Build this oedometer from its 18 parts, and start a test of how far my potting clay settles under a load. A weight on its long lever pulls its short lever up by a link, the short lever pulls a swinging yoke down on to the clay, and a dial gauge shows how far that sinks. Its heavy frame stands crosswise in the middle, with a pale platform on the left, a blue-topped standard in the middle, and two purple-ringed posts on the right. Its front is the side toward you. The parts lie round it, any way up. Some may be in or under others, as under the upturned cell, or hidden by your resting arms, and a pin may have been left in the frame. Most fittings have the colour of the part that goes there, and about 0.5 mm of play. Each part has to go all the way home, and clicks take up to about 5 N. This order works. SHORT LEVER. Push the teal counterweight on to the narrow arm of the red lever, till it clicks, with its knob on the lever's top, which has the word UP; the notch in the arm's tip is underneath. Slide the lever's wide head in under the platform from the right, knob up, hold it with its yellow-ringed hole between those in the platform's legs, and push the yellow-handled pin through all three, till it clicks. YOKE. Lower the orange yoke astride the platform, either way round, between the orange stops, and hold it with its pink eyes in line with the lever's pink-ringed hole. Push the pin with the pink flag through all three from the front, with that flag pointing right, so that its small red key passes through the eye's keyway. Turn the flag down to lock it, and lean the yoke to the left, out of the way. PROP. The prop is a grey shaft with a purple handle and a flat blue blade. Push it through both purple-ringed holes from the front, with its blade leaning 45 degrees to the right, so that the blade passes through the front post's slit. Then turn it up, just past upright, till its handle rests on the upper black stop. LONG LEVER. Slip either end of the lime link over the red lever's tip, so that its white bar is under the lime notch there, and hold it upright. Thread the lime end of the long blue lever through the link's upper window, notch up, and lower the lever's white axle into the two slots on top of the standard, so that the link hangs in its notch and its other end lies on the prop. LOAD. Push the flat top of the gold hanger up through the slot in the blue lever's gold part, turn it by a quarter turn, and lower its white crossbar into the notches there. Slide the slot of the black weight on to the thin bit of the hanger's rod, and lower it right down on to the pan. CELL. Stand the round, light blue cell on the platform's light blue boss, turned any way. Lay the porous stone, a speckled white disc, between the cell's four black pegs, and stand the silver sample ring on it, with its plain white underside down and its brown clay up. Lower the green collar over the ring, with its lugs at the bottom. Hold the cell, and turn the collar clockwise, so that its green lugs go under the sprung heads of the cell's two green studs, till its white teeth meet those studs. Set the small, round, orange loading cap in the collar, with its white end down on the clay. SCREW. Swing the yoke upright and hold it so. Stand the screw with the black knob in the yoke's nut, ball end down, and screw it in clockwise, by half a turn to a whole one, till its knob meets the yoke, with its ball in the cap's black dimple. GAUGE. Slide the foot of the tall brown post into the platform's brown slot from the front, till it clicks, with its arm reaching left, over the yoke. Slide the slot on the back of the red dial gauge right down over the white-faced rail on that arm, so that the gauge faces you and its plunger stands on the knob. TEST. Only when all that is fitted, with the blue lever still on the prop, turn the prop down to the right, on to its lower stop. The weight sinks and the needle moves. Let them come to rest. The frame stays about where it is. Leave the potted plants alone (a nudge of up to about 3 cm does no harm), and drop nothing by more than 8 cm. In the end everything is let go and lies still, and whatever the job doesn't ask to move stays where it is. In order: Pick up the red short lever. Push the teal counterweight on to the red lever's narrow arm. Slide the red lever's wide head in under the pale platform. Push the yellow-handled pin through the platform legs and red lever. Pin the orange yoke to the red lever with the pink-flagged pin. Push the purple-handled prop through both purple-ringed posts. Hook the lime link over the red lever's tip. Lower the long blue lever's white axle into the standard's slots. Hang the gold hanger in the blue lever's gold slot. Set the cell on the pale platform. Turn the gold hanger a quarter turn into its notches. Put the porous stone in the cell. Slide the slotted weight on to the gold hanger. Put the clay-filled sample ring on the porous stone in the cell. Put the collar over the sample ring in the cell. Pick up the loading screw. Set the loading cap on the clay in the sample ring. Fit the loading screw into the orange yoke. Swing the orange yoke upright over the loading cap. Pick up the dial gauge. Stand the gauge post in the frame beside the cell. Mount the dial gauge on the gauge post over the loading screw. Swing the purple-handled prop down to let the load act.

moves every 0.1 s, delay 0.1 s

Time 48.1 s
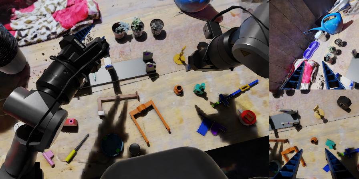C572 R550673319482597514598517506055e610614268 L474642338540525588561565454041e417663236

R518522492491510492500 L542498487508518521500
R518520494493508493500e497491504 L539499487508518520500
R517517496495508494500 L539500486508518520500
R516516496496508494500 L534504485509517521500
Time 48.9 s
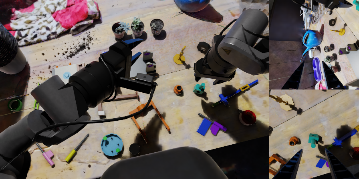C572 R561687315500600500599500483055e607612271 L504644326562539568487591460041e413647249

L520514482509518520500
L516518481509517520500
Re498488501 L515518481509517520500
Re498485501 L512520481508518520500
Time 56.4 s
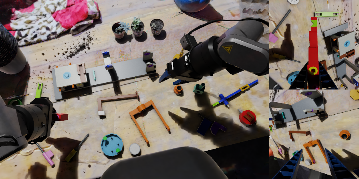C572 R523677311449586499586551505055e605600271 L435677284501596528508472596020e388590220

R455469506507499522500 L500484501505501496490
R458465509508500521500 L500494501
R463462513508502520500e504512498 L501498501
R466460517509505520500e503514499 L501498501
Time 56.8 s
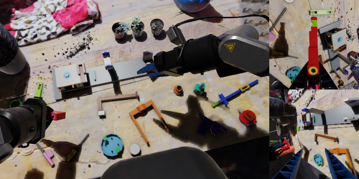C572 R504663314425566506566574513055e606602271 L435672284506594534508466594020e386589212

R471459521510507520500
R476459524510509519500
R485461532510513516500
R493463537510516514500
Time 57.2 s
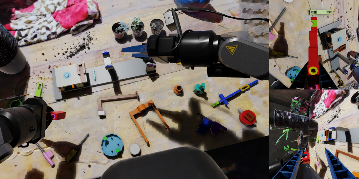C572 R493645325412540524544588518055e607605270 L435672285506594534508466594020e386589212

R506472543509519510500
R510483536506518505500
R512489526505513502500
R521494528504516499500
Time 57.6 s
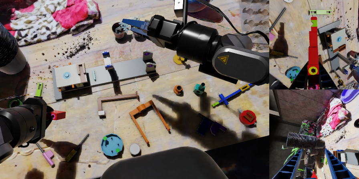C572 R494636341416525549537591517055e605598271 L435672285506594534508466594020e386589212

R531502534503521496500
R536514528500520491500
R538522520497519489500
R539532510493517487500
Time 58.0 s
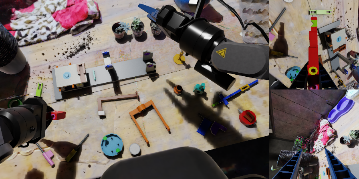C572 R508639354436530571548587507055e601587271 L435672285506594534508466594020e386589212

R538537501490514486500
R538538494489511485500
R537539489488510485500
R535539482487508484500
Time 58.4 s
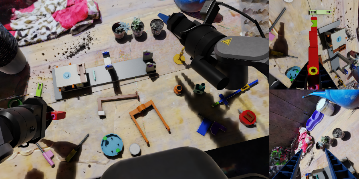C572 R524655355460551576566574484055e602587270 L435672285506594534508466594020e386589212

R533539476487505484500
R530536470485502485500
R530535466484501485500
R528531463484500485500
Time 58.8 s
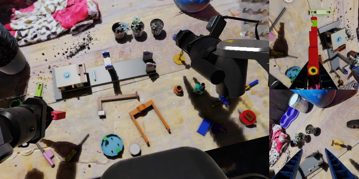C572 R538671344480573565580551467055e602587270 L435672285506594534508466594020e386589212

R527530460484499485500
R523524461484497487500
R520521461485495489500e506510499
R517515466487496491500e508512498
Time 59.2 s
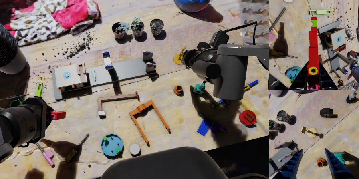C572 R550682329496588546589524462055e603587269 L435672285506594534508466594020e386589212

R515513467488497492500
R511510473490496494500
R509508477491496495500
R511508479492497495500e504511500
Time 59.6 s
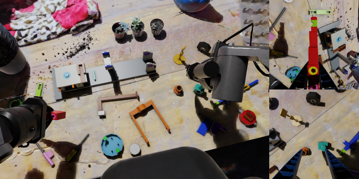C572 R556687317505595532593507464055e604590269 L435672285506594534508466594020e386589212

R510508479492497494500e505513501
R505506486495499497500
R500503495
hold
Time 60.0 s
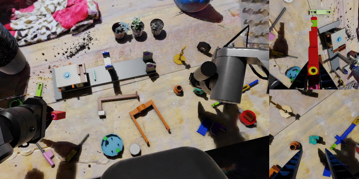C572 R559689311510597524594498467055e605593270 L435672285506594534508466594020e386589212

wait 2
R500510501
R502521504500501500500
R504526504
R504525504e500518506
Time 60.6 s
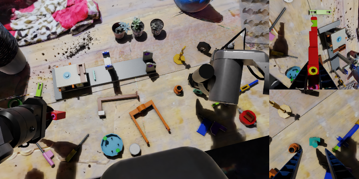C572 R559694312510596525594499467055e604595271 L435672285506594534508466594020e386589212

R503523504e501520505
R503521502
R502516501
R502512502
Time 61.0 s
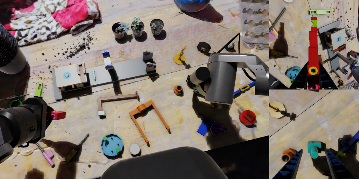C572 R560702314510597524594499466055e604601273 L435672285506594534508466594020e386589212

R502511502
R502510502
R502509501
R502508501
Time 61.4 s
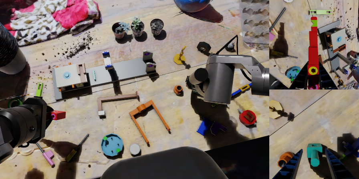C572 R560706315510597524594499466055e603603274 L435672285506594534508466594020e386589212

R501506501
R501506501e502508499
R501507501e502509499
R501505500
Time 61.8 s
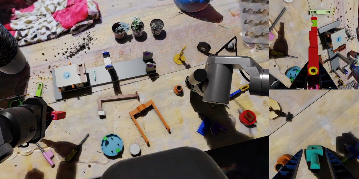C572 R561709315510597524594499466055e603605275 L435672285506594534508466594020e386589212

R501502500500500500460
R500500501500500500460
R500500501500500500460
R500500501500500500467
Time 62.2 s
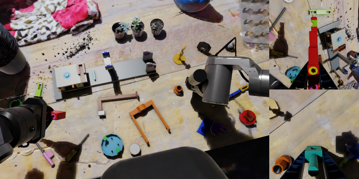C572 R561710315510597524594498466034e603606275 L435672285506594534508466594020e386589213

R500500501500500500467
R500500501500500500467
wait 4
R500486500500498500490 L500501500498494498490
R499472500501497499490 L500502500496488496490
R498474504504488497490 L500503501495484494490
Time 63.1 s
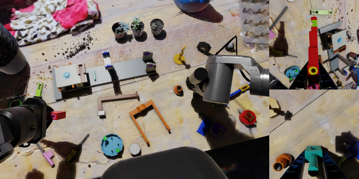C572 R561707314510597523595497468034e603605274 L435672285506594533502467595020e386589213

R497486504505479495490 L500503501495483494490
R499493501505476494490 L500504500494480493490
R499495500506475493490 L501505500492477492490
R499495500506475493490 L500505500492475491490
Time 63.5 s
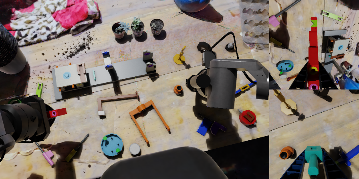C572 R560701316509594533600491497034e605602272 L435673285507596527472476593020e387589216

R499496499505474493490 L500505500492475491490
R499495501506474493490 L500506499492475491490
R499495500506474493490 L500506500492475491490
R500496499505475493490 L500506500492475491490
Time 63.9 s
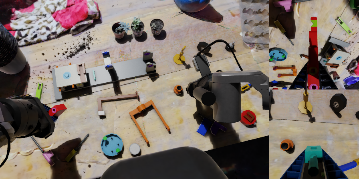C572 R559699317504589544592480534034e608601268 L436675285511597520438491578020e387590219

R500497499505475493490e512502484 L500506500492476491490
R500497499505475493490e513502483 L500506499491476492490
R500497499505475493490 L500506500491475492490
R500496499506475493490 L500506500491475493490e499509505
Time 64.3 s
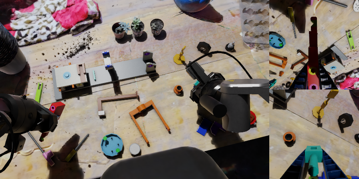C572 R559697318494586551570467563034e613601263 L436677285518597514414508551020e387591221

R500496499506475493490 L500506500491475493490e499510505
R501497499505475493490 L501506500490475494490
R501497500505475493490 L500506500489475495490
R498496500506475493490 L501505500489475495490
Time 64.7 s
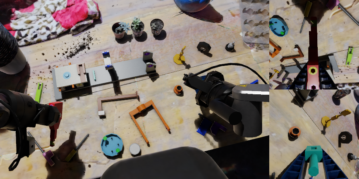C572 R558696318482582554537455581034e616599257 L436679285523597508403521515020e387593223

R495496500506475493490 L500505500489475495490
R482495497506476494490 L500506499489476496490
R470494496506478494490 L500506499488476496490
R454494492506481496490 L501506499487476497490
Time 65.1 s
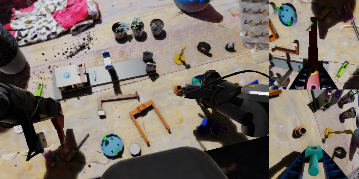C572 R553694317471580553501445584034e617598255 L437681285528596502407527476020e388594227

R447494490505485498490 L500506500487475498490
R443494488504488499490e486521529 L500505500488476499490
R442494489505489499490e482525532 L500504501488476499490e502509510
R441496486504490500490 L501505501487476499490e503510511
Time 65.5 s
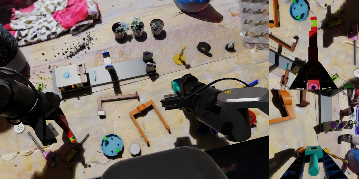C572 R533692314464577552482440578034e611603265 L437683285531595496423522440020e390596231

R441495487504490500490 L501506500486476499490
R440493489505490501490 L501505500486476501490
R441493490506491501490 L500505500486477502490
R442494491507492503490 L501504501487477502490
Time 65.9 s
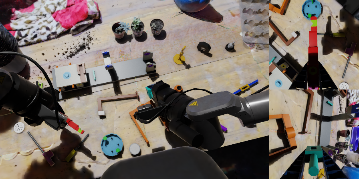C572 R510691308458575552472435571034e598613278 L437684285533593488450507414020e392599236

R441494492508493505490 L500505500486477502490
R446495493509494505490 L500505500486477502490
R449496494509495506490 L500505501486477503490
R457498495508497506490 L501504501485477503490
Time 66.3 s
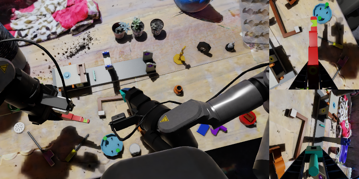C572 R487689306448565556471425559034e581624287 L438686285536591481481487403020e395600241

R463500495508497505490 L501504501485477503490
R469500496507498504490 L500504501487479503490
R474500496505498504490 L500504500488481502490
R476499497505498504490 L500504500490483502490
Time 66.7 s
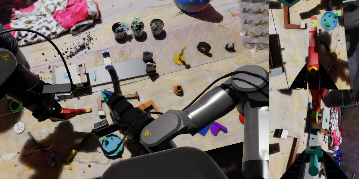C572 R473688304442554560474417550034e569633288 L438687286539588475513468406020e398603246

R477499498505498504490 L500504499491485502490
R486500498503499502490 L500503499492488501490
R496501499 L499503499493489501490
L499503499493489501490
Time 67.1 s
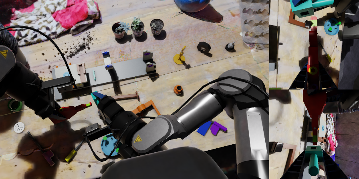C572 R465688303438549562477414545034e564637288 L439688286543586473532457415020e399604248

L500503499493490501490
L500503500496494501490
L499502499
hold
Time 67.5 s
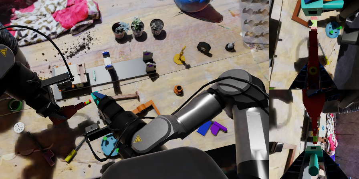C572 R466688303438549562477414545034e563637288 L439689286544585471541452422020e400605249

hold
L502502500
L504503501500498500490
L505503501
L505502501
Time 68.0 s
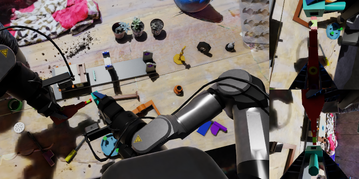C572 R466688303438549562477414545034e563637288 L440689286545585472542453423020e400605249

L506502502
L506501503
L506500503
L507499503
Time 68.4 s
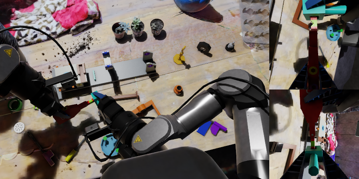C572 R466688303438549562477414545034e563637288 L442690287544585472542452423020e401606250

L508498503
L507498503
L507498502
L508499503
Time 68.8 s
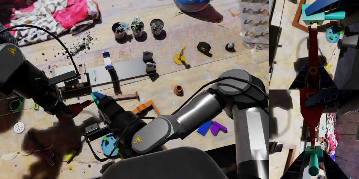C572 R466688303438549562477414545034e563637288 L444690288544585472543452423020e402606251

L507499502
L506499503
L506499503
L507499504
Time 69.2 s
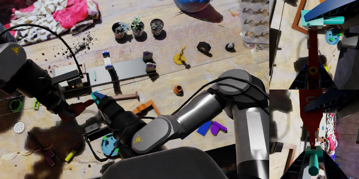C572 R466688303438549562477414545034e563637288 L446690288544585472543452423020e403606252

L507499504
L507499505
L507499505
L505499503
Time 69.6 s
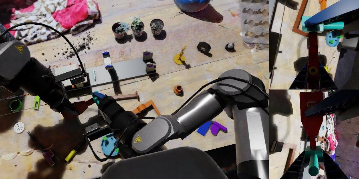C572 R466688303438549562477414545034e563637288 L448690290544585472543452423020e404606253

L503499501
R499499499 L503499501
R499499499 L503499501
R499499499 L503499501
R499499499 L503499501
L503499501
L502499501
hold
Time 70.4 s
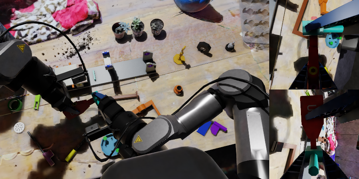C572 R466688303438549562477414545034e564637288 L449690290545585472543452423020e405606254

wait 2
L502500501
L505500502499500499490
L505500502
L505500502
L506500501498500500490
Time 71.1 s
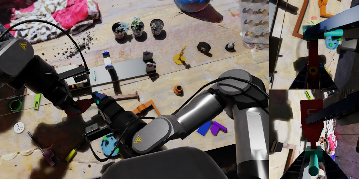C572 R466688303438548562477414545034e564637288 L451689291545585472542452423020e406607255

L506500501
L506499502
L507499502
L507499502
